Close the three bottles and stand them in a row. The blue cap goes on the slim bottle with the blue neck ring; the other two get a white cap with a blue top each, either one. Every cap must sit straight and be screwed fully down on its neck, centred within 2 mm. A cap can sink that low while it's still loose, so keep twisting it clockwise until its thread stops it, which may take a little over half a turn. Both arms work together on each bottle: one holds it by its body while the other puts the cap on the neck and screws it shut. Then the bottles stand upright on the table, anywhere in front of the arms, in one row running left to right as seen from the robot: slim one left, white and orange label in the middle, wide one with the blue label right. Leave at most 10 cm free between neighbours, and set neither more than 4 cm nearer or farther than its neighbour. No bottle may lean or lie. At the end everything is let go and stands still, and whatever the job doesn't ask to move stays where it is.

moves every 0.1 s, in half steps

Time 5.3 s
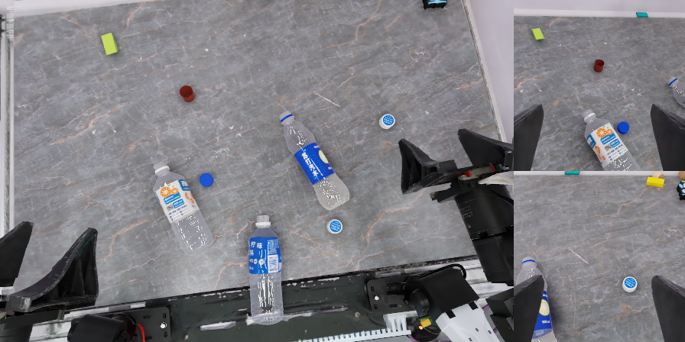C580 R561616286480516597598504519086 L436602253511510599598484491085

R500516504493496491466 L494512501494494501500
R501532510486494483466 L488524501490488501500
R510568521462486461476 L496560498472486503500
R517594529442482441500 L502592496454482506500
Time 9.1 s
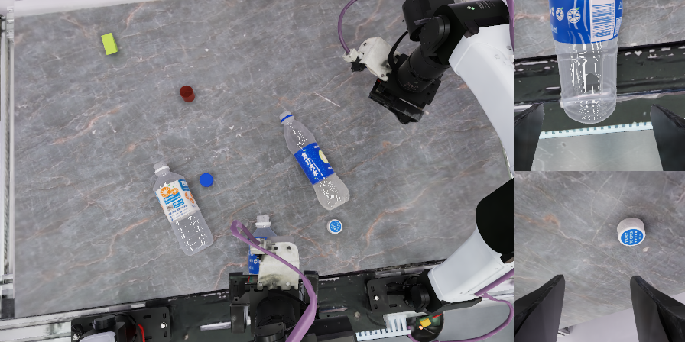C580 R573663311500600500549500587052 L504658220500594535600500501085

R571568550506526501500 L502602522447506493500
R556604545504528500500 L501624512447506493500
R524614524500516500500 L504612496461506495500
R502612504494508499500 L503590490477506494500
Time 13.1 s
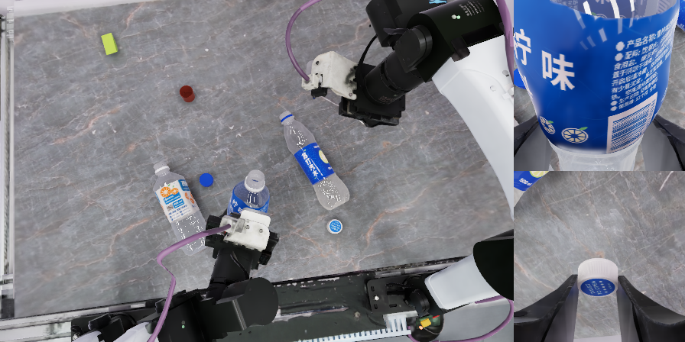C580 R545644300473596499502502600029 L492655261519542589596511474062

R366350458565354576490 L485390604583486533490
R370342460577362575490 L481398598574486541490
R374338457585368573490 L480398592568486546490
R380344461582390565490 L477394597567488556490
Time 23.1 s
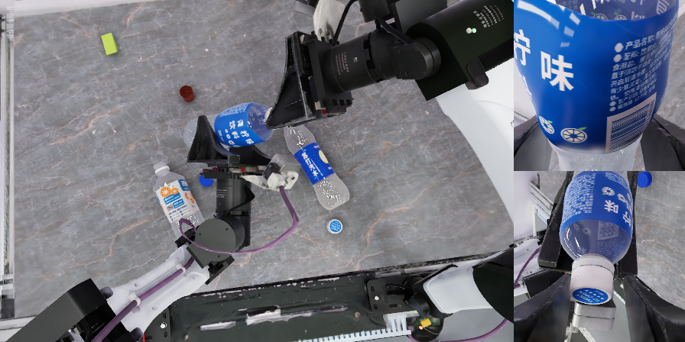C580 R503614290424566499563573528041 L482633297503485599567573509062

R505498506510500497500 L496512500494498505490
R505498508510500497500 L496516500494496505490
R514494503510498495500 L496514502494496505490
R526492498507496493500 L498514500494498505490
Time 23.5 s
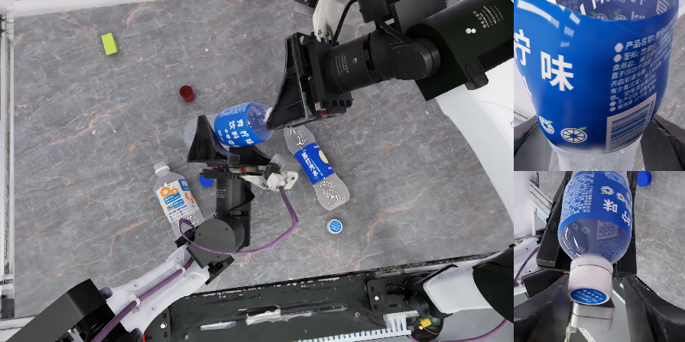C580 R504615289425566498563572529041 L482633297503485599567573509062

R548482494517486488510 L505518514494500501490
R566472494529478485510 L514522525495504494490
R583488480554456475508 L537532557494514480490
R595518467571438465500 L558542589493522468490
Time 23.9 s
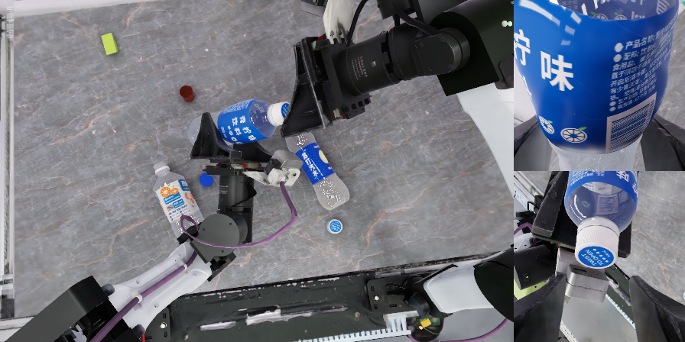C580 R510613287429570498562564547051 L485634300504486599571570507062

R595550445584412454500 L576562632488532453490
R596558433594394449500 L588576655482540439490
R580562430594376449500 L595580664477544428490
R569568442590366448500 L597582664473546422490
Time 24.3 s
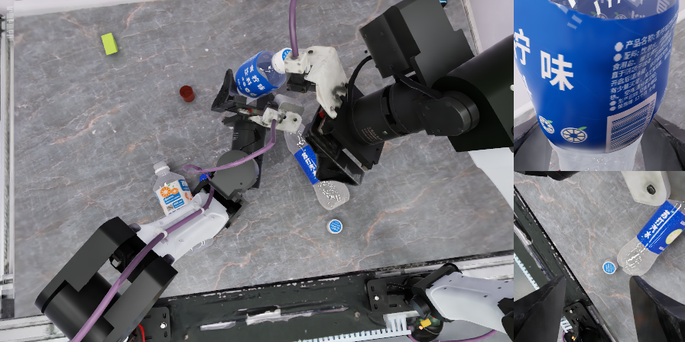C580 R521622274447584496535526590051 L494642324513489598589546493062

R562576458582362450500 L595578658473546424490
R557582467576360451500 L590576654471542428490
R552586473568356454500 L577574638477534442490
R544582478565352460500 L565574623480528454490
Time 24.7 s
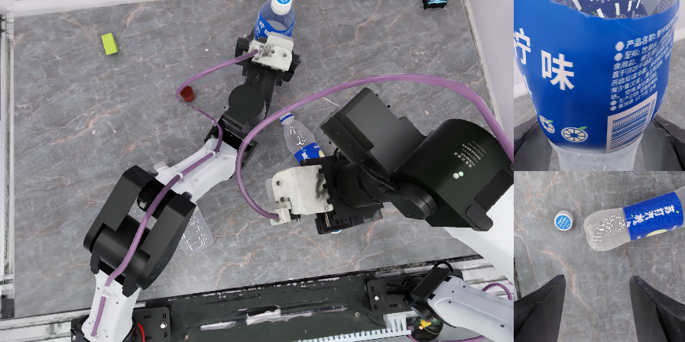C580 R530637263471595493469497595051 L506649349525490596596512476062

R540588474555346463500 L545578580487520471490
R539598468549344463500 L529582550490514483490
R539596466535366467500 L512576519493508495490
R537592467526386472500 L505560512
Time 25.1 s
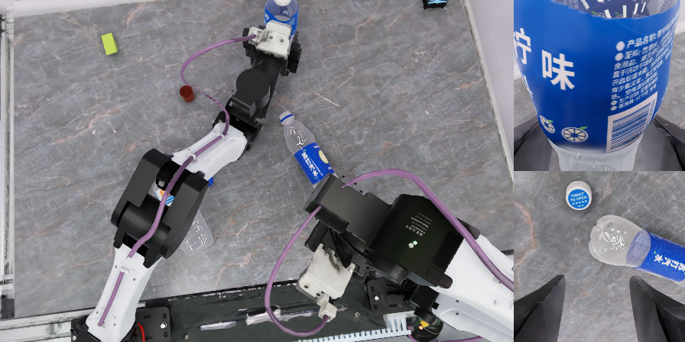C580 R537652254490599495416495555051 L510659357530492595595502470062

R528566479516424480500 L499536508
R523548486511452487500 L497520510
R514522499509476493500 L497510510
R511508505510488497500 L497506510
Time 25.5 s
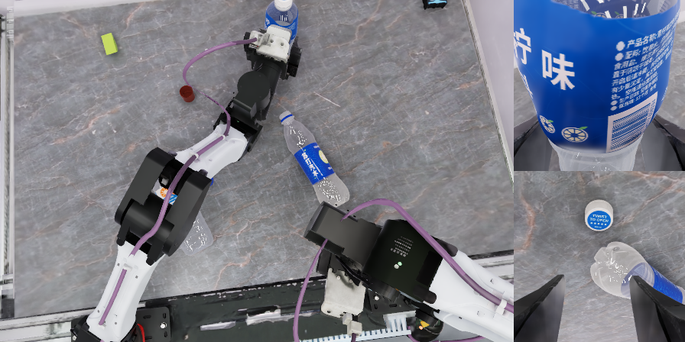C580 R540661250499600497403499525051 L511663357531494595595501469062

R507500509508494497500 L495506511
R509498507506496497500 L495506509
R511500507506498495500 L495506509
R511500505506498495500 L495506509
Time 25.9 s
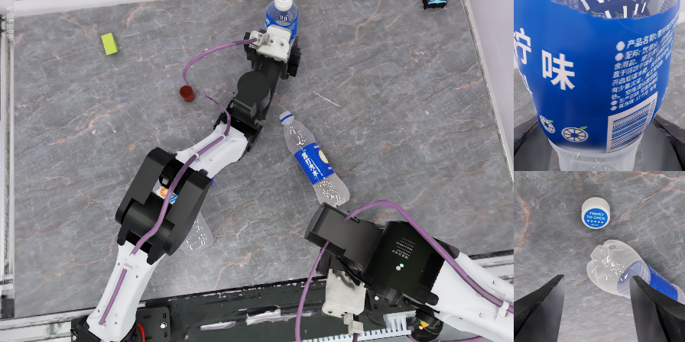C580 R540661250498600499403498523051 L511664357531493595595501469062

R511500505504500496500 L495506509
R508500503 L495502507
R506500501 L498496504
R506500499 L500494502
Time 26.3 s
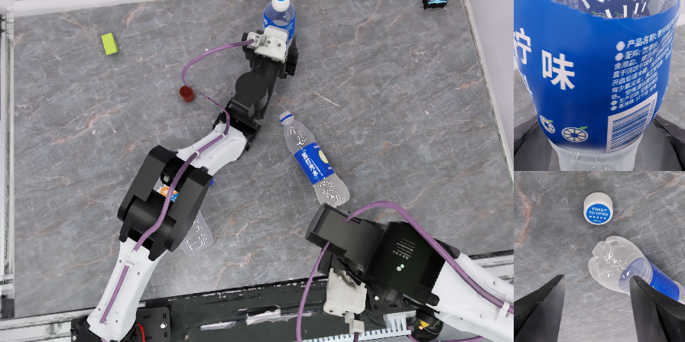C580 R541661251499600500403499523051 L510664358531492595595501469062

R506500499
R504500498
R504500498
R504500498
R504500498
hold
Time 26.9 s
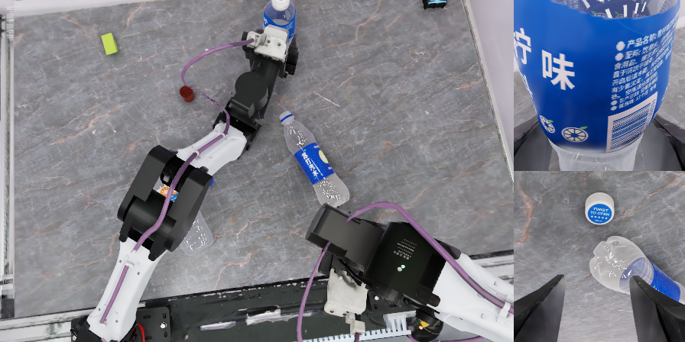C580 R541661251499600500403499523051 L510664358531491595595501469062

hold
hold
hold
hold
L502502498498500500525
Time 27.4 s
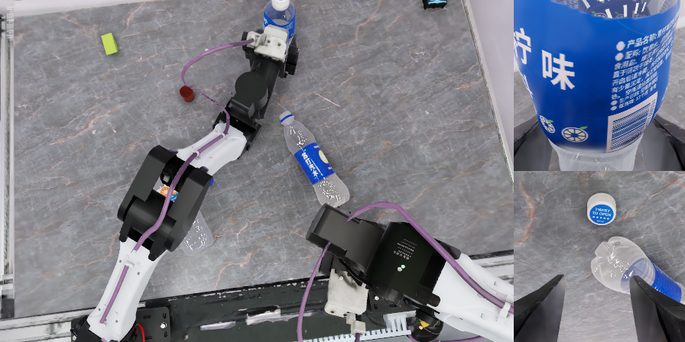C580 R541661251500600500403500523051 L510664358531491595595501469063

L502502498498500500525
L500502498498500500520
hold
hold
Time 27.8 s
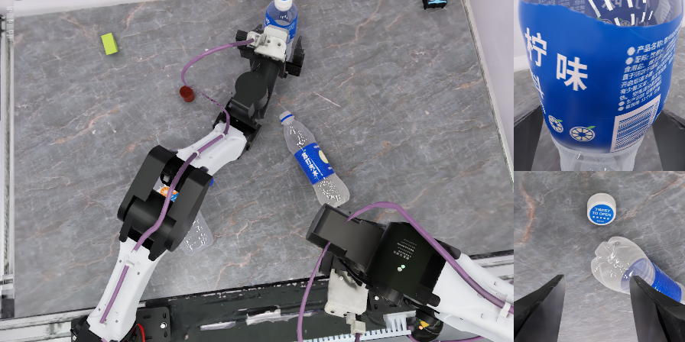C580 R541661251500600500403500523051 L510664358531491595595501469085

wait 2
L497494488500498500500
L492486479502498498500
L479484446498496498500
L464470417496494496500
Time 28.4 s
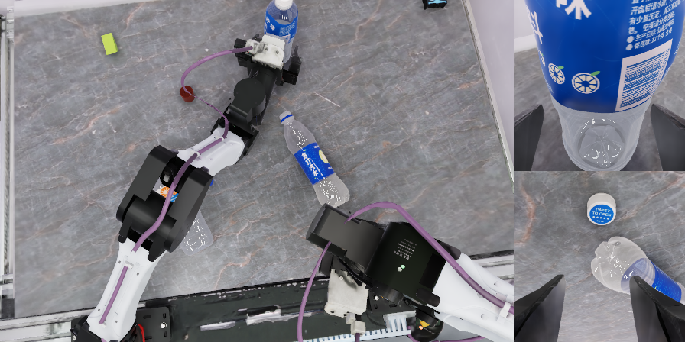C580 R541661251500600500403500523051 L508671354531498595595502469085

L447448376479488494500
L442422353467482489500
L435422335453474486500
L426444330439468487500
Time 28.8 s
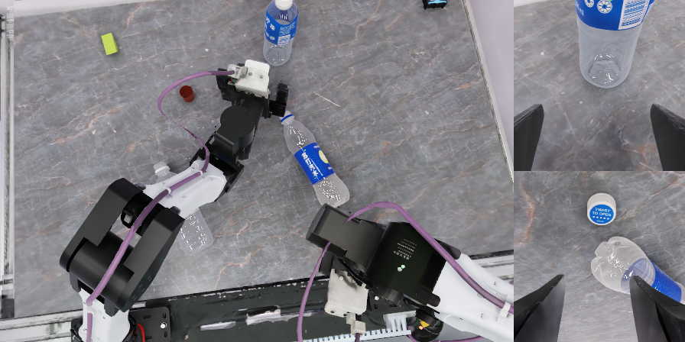C580 R541661251500600500403500523051 L499662331526515596597496475085

L417486337429464490500
L409526340421462497500
L408550344420460501500
L407558342418460505500
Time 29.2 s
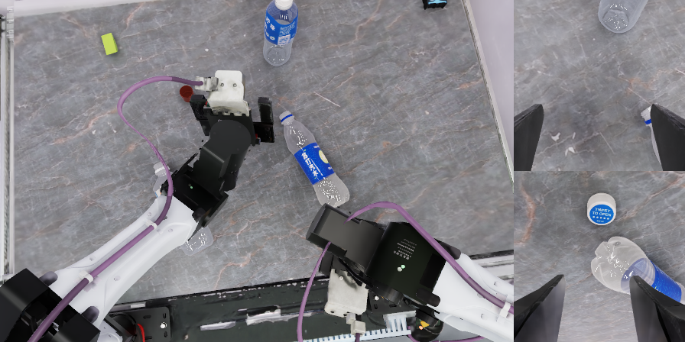C580 R541661251500600500403500523051 L490656310515541590598483491085

L407552340420458507500
L405544336421456509500
L402530332422450509500
L402512330424448509500
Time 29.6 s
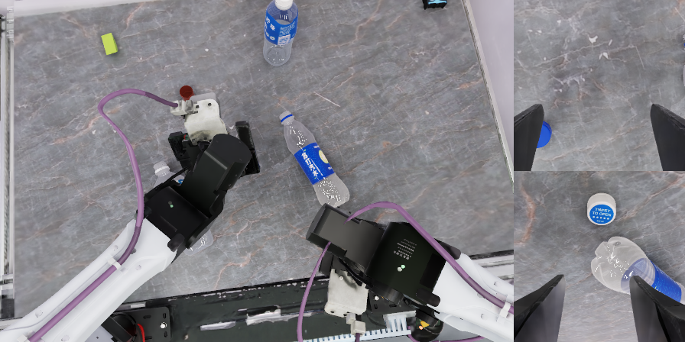C580 R541661251500600500403500523051 L480659289501570571598484514085

L400498322429446510500
L395492313431446512500
L406494322441454511500
L415494337453462510500
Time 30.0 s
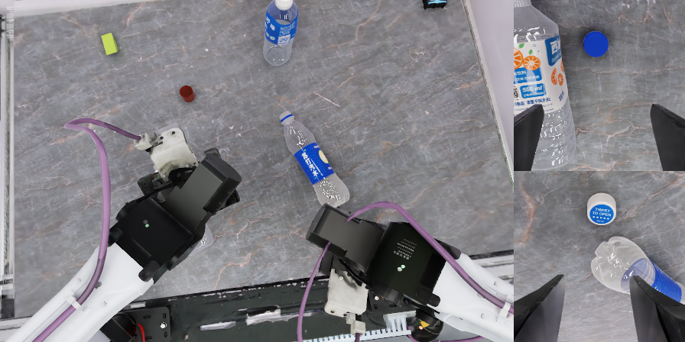C580 R541661250500600500403500523051 L470657266487587547592493539085

L435494379469476509500
L450500410479484508500
L460510439483492510500
L468518457485494511500
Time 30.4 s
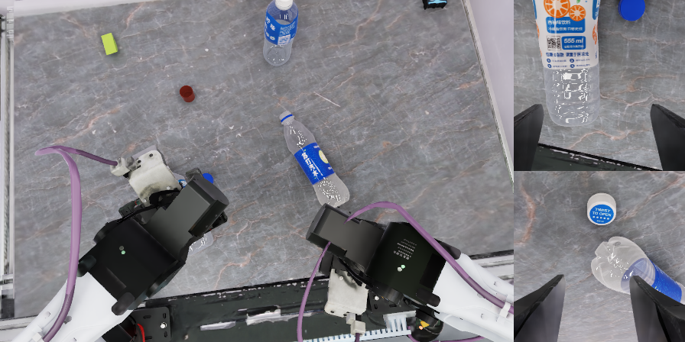C580 R541661250500600500403500523051 L466654257485590540589494546085

L473518466489496511500
L475516472491498511500
L475516472491498511500
L476516474491500511500
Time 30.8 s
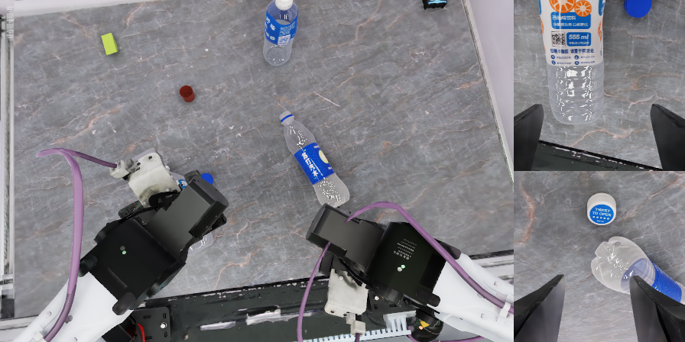C580 R541661250500600500403500523051 L465655255484591538588496547085

L478512478493500511500
L485506487497500508500
L491500495
L494498501
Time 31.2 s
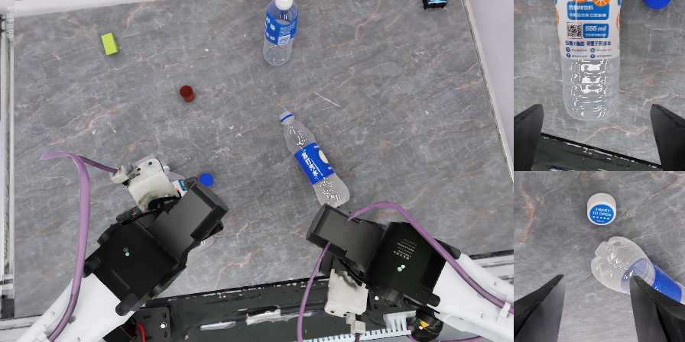C580 R541661250500600500403500523051 L463656252482592535589500546085

L494498505
L496498504
L496500504
hold
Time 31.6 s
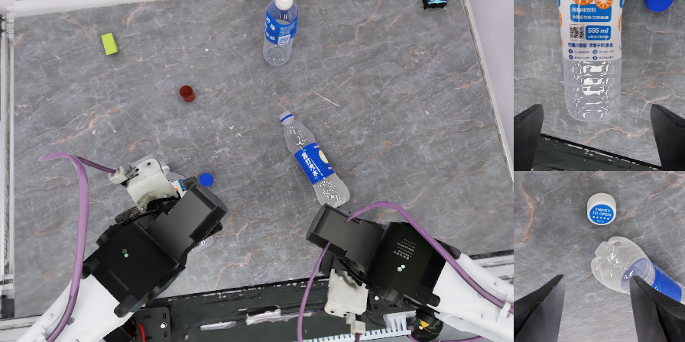C580 R541661250500600500403500523051 L463656253481591536589500547085

hold
hold
hold
R488512505502500504500 L504508504495504494500
R477524510505500508500 L509518507493506491500
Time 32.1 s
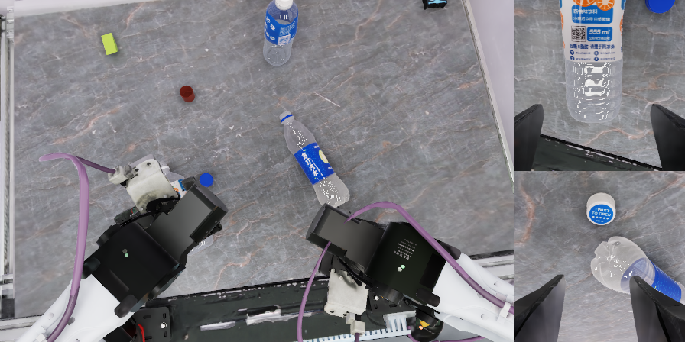C580 R541661251499600500403499523051 L462656253480591536589501546085

R473564512505500510500 L504544520480508482500
R477604510505500508500 L503566534469508471500
R490620501500498500500 L501598536461506467500
R494610501500498500500 L509622527459506468500
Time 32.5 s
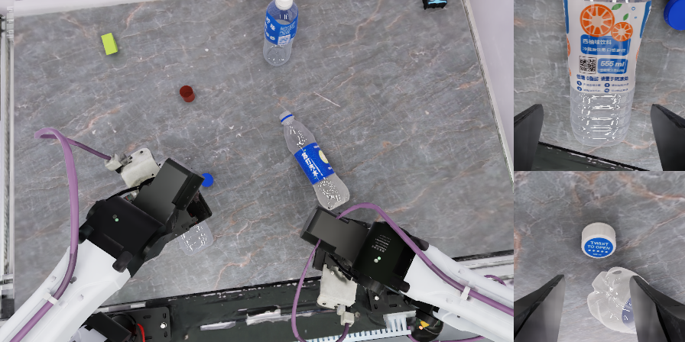C580 R541675251500600500403500524051 L458666256485597522587502549085

R492570501502498502500 L517610513472508474500
R496544498502498502500 L521584508484506481500
R496522500 L521546508497506486500
R498514498 L519526510499504488500
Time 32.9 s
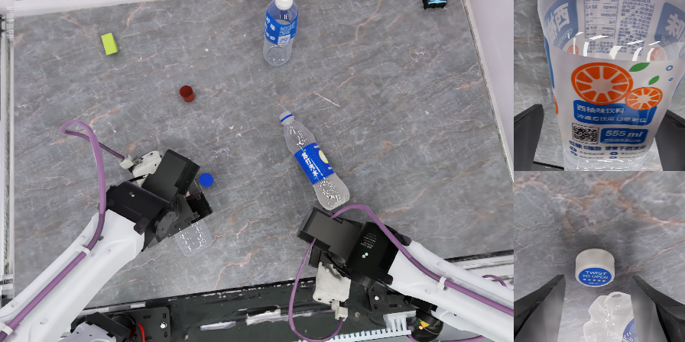C580 R540681251499600500403499524051 L458679255490599512588503548085

R504514496 L515516509499504490500
R505514493 L514512505497504492500
R507514493 L512510503497504492500
R507514493 L512510501495502492500
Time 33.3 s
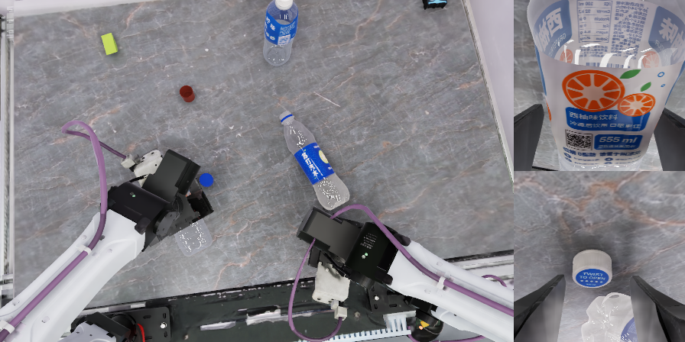C580 R540681251498600500403498524051 L458679256490599513588502548085

R507512493 L510510501495502492500
R504506498 L510510501495502492500
L510508501497502494500
L506504501
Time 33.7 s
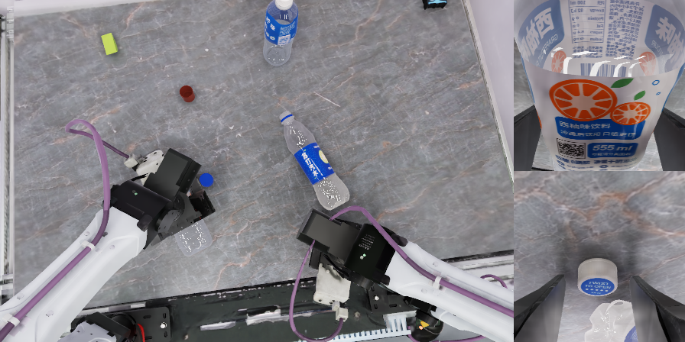C580 R540682250499600500403500523051 L459680255492599511588501547085

L504502502
hold
hold
hold
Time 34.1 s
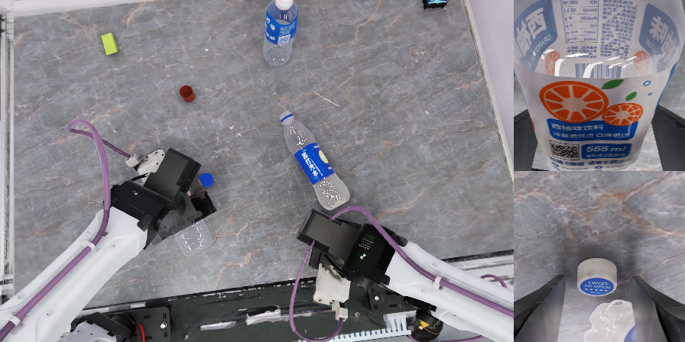C580 R540682250499600500403499523051 L460680256494599511588500547085

hold
R500500500500500500470 L498500500498500500460
R500500500500500500470 L498500500498500500460
R500500500500500500478 L498500500500500500466
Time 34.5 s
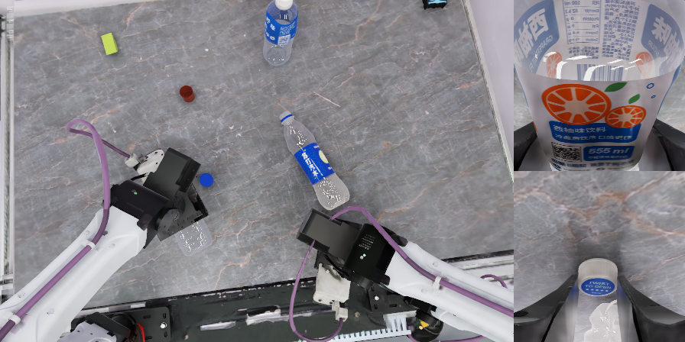C580 R540682250499600500403499523029 L460681256494599511588500547053

R500500500500500500493 L498498500500500500487
R500500500500500500493 L498498500500500500487
R500500500500500500493 L498498500500500500487
R508488495498500496490 L496488496498500502490
R515476491495500492490 L495478494498502504490
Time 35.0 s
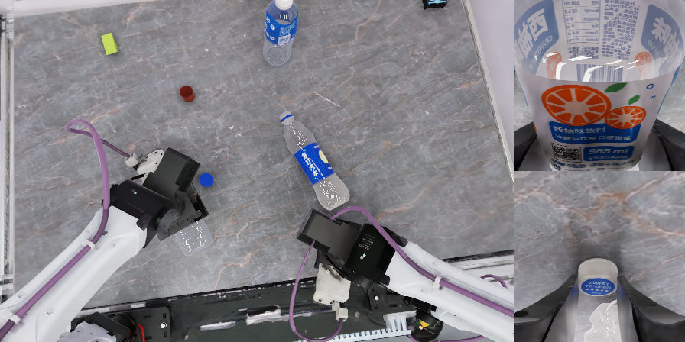C580 R541682250500600500403500523029 L460681256494599511588500547053

R509442487496504496490 L499452510514510503490
R497408488496506504490 L502424526530518501490
R447366491498510524490 L520388566572538501490
R409346490500512540504 L535360603609554502490
